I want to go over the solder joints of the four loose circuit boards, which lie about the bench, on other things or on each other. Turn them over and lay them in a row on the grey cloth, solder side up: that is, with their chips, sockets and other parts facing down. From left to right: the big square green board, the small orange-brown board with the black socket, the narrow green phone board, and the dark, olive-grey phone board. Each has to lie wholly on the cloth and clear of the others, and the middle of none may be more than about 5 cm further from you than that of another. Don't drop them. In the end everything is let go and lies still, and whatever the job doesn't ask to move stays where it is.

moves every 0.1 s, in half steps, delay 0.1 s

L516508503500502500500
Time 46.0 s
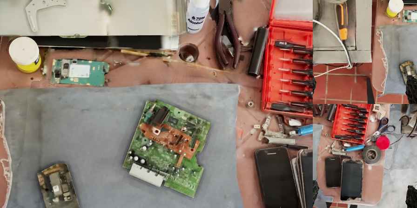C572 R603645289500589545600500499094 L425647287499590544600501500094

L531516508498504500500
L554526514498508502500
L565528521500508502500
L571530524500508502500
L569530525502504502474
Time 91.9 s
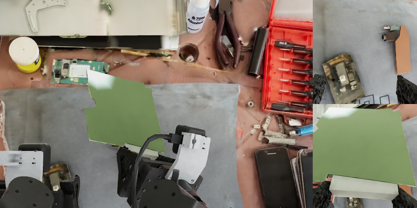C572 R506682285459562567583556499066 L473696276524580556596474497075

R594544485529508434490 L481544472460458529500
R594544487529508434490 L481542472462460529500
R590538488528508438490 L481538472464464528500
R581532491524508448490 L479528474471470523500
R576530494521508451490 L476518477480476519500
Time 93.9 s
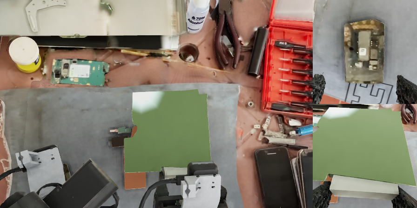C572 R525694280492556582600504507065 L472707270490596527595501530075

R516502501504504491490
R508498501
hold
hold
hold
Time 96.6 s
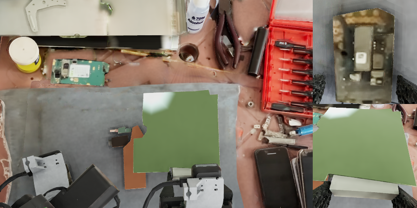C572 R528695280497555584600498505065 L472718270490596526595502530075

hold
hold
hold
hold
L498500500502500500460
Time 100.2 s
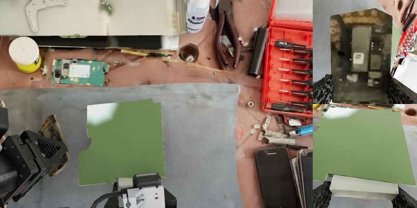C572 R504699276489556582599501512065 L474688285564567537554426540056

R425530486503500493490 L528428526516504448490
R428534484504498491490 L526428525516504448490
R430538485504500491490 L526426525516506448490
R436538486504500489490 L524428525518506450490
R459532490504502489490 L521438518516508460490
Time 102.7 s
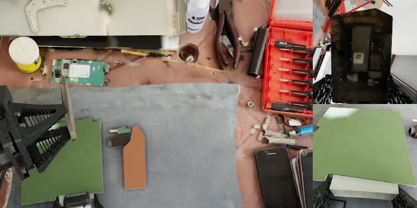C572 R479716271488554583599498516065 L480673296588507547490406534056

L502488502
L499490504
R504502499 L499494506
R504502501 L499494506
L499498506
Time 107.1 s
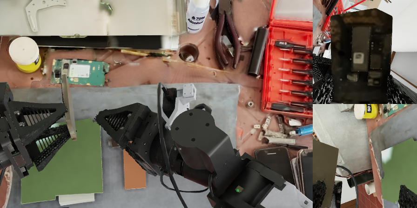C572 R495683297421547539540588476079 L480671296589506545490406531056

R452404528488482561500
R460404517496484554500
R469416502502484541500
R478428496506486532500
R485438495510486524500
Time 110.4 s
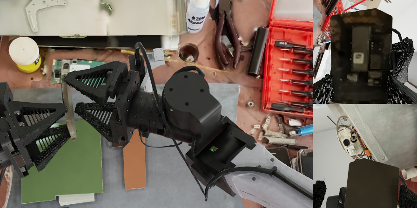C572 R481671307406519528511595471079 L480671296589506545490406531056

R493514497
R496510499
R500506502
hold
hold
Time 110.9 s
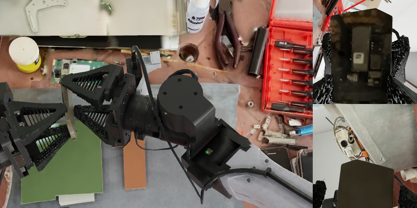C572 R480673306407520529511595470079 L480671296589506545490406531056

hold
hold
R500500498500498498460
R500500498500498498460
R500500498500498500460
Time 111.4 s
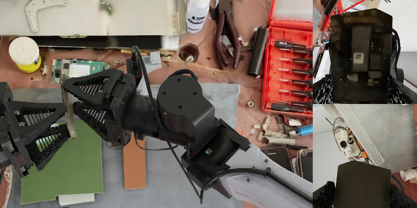C572 R480673307407521529512595470058 L480671296589505545490405531056

R500496498500500500460
R500496500500500500460
R500496500500500500460
hold
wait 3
L500502498498500500521
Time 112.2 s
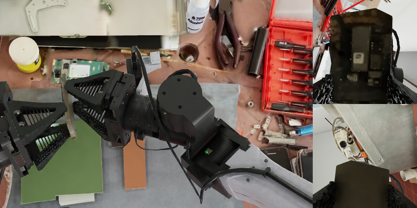C572 R480673307407521529512595470055 L480671296589505545490405530056

L500502498498500500521
L500502498498500500518
hold
hold
hold
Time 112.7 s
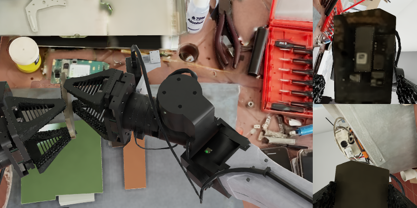C572 R479673307407521529512595471055 L480671296589505545490405531075

L487502492
L476500485
R509506498501500492490 L465500483503504507500
R517510497505498487490 L464500475506512511500
R534516494509498475490 L479502482514524521500
R550514493513496466490 L495500495521534528500
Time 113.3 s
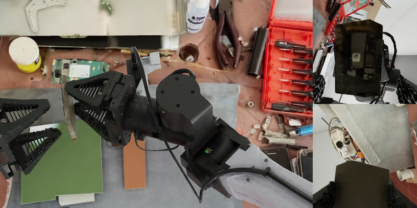C572 R480676306407525528517594471055 L474672296588508547492405531075

R563510492516496458490 L508498501526540533500
R572510493519496453490 L509514504524542535500
R576520496518496450490 L509532498520540536500
R578528496518496446490 L507536493518540536500
R582534495516496446490 L508534489520542534500
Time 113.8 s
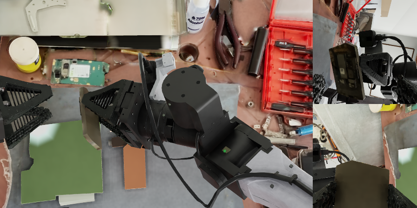C572 R489679303415545527541589480055 L473670302592522533519403514075

R584536496516498446490 L510530490522542533500
R586534496516498446490 L508532491522540533493
R588532496518498446490 L510532490522540533493
R590532497518496446490 L512530492522542533492
R592532497518496446490 L511528496524542533500
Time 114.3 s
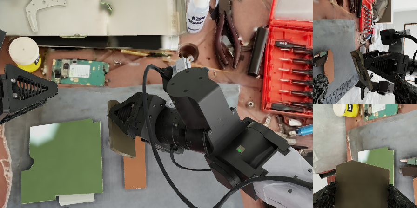C572 R501687301432568529568573490055 L472674307590539518541409491068

R594536495519498445490 L511528498523542531500
R596540496519498445490 L509530498523542531500
R601546493517498444490 L508532500523542531500
R606554488515498442490 L508534500521542530500
R611564482513498441490 L508534501521542528500
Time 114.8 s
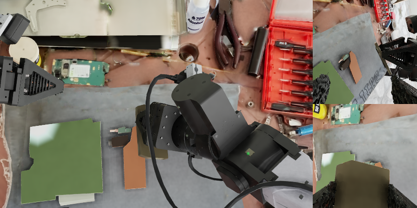C572 R513693302453581536587550500055 L473678311583555508554424464065

R614568481513498439490 L507534503521542528500
R611566482513498441490 L505536505519542528500
R611564484515498442490 L505536505519542528500
R588544488511500455490 L505530497510532520500
R583544491512500459490 L505532497508534520500
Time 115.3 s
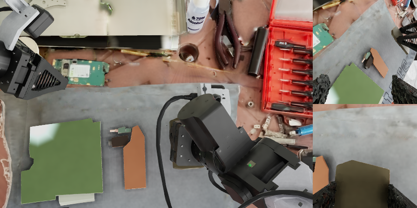C572 R529705299480589542598520506055 L473682317572569502556443439065

R579546493513500462490 L506534501510536522500
R569558491510502469490 L506538509514540525500
R550556495508502477490 L507544505513544527500
R528538503508502487490 L505548505513544527500
R520534504506504491490 L503550507513546529500
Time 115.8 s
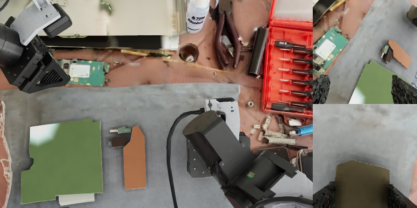C572 R539712298494589546600503509055 L473687322560580498549462421065

R521534498501504492490 L503552507511546530500
R522534492500504492490 L502552509511546530500
R524532490498504491490 L501554506511546530500
R524530490498504489490 L499556506508546532500
R524528490498504489490 L499558508508546534500
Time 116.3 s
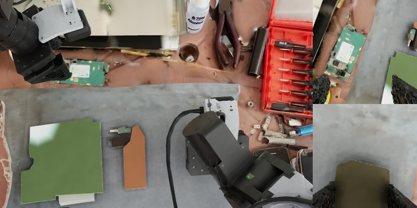C572 R538713299493587548600503509055 L473695328544590498532482407065

R525530488496504489490 L499556506504542531500
R520526490496502491490 L499550496499534526500
R514516492 L498544491498530524500
R507506497 L498538491496526522500
L500536492497524518500
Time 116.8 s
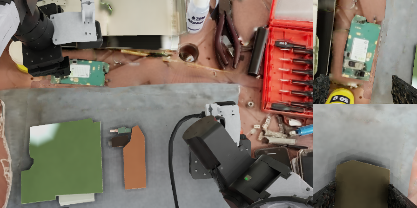C572 R541717298497588547600499508055 L473701333528596499514495401065

L502536490495522517500
L501534486491518515500
L502534490493518513500
L502534488492518513500
L503532486492516513500
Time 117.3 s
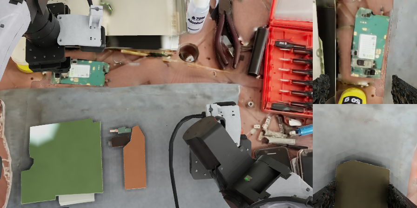C572 R541717298498588547600498508055 L472704335520598501504500400065

L505528485490512510500
L506524479488510508500
L506520477489508504500
L505520474487506504500
L505520474487504504500
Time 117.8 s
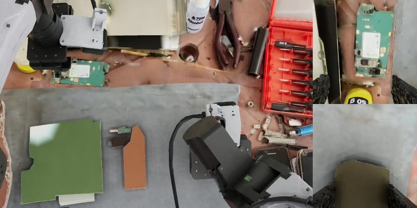C572 R541717298498588547600498508055 L472706337516599502500502400065

L505520474487504504500
L506520477487504502500
L504518480489504502500
L500512488492502500500
L499504494
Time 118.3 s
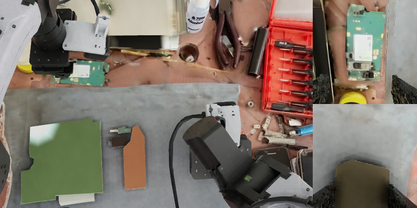C572 R541717298498588547600498508055 L473708334515599497498497400065

hold
L500494502
L501494504
L501494504
L501494504
L501494504
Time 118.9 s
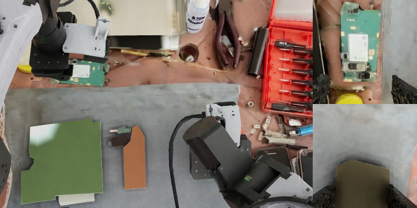C572 R541717298498588547600498508055 L473709333514599495498495400065

L502496502
hold
hold
hold
R498500500500500500519
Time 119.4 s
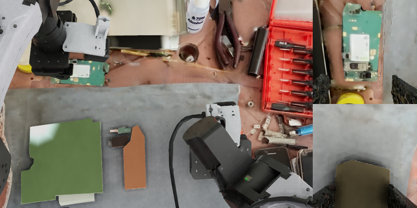C572 R541717298498588547600498508055 L473708333515599495498496400065

R500498500500500500519
R500500500500500500517
hold
hold
hold
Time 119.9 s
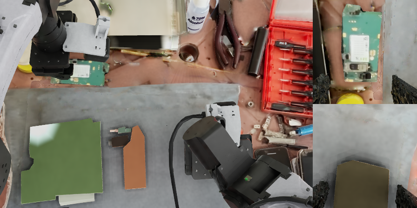C572 R541717298498588547600498508073 L473708333515599495498496400065

R500492500 L500512502502500500500
R500484500 L499526504
R500464500 L499544506506500501500
R500444500 L501550516510502500500
R498418500 L504542521514502499500
R496404501 L506520532519500497500
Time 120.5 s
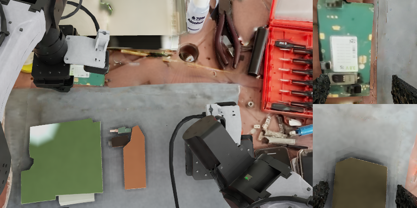C572 R542715297499589546600497508073 L472718330514598489498490401065

R500416498 L504508531519500497500
R505432493 L503510529516500499500
R508446489 L503512527514500501500
R505446493 L503512525512500500500
R503442496 L502514523512500500500
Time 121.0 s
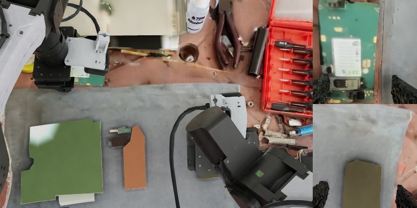C572 R541705298498588547600498508073 L473719331515599492497493400065

R503444496 L500514520510500500500
R503452496 L499512516508500501500
R503456496 L499510514508500501500
R503454496 L499510514508500501500
R500450498 L499510514508500501500
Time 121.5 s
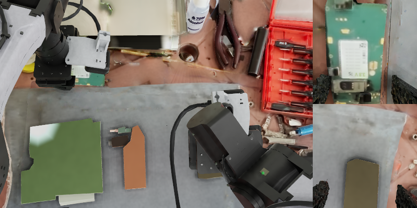C572 R541701297499589546600497508073 L473720332515599494497495400065

R500448498 L499510514508500501500
R500454498 L499510514506500501500
R500462498 L500510512506500501500
R502466498 L499510514508500501500
R500466500 L500510512506500501500
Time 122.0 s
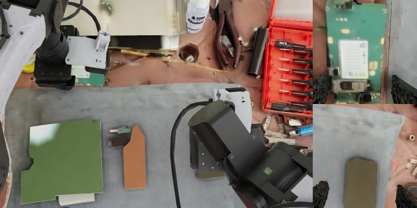C572 R541698297499589546600497508073 L473720332515599495497495400065

R500466500506500503500 L498510510
R500466500506500503500 L499508508
R498470502506500503500 L497508506
R500480500 L498508502
R500494500 L496508501
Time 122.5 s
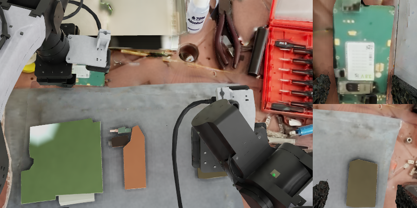C572 R541694297497588547600499508073 L473720333516599497497497400065

R502502498 L496508499
L496508499
L496508499
L496508499
L496508499
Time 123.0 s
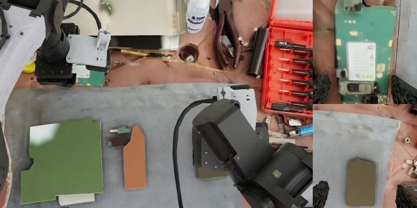C572 R541694297498588547600499508073 L474720334516599497497498400065

L496508497501500504500
L496508497504500503500
L496508497
L496508499
L496508499
L496508497
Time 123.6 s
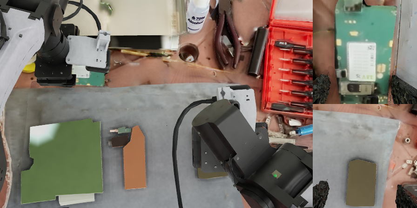C572 R541694297498588548600498508073 L474720334516599499497500400065

L496508497
L496508497
L496508497
L496508497
L496508497497500504479
L496508497497500504479
L496508499499500504489
L496508499499500504492
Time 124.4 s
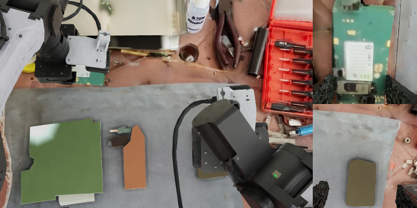C572 R541694297498588548600498508073 L474720334516599499497500400053

L498506500499500504492
L498506498500500502492
L498506500
L498506500
L498506498
L498506498
L498506498
L498506498
L498506498
L498506498
L498498498
L498488498
L499468494
L503446494500498500490
L519426485498496491490
L533410476495494481490
L556406462492488466490
L574398451490482453490
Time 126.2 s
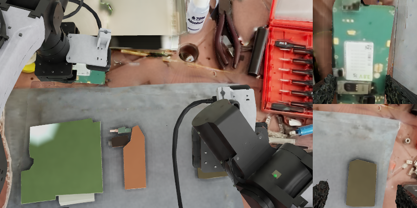C572 R541694297498588548600499508073 L474718333517599498498499400053

L581388448490476447490
L584386455492470444490
L581390469493466442490
L576398476491464441490
R498500502499500506500 L572400483490464443490
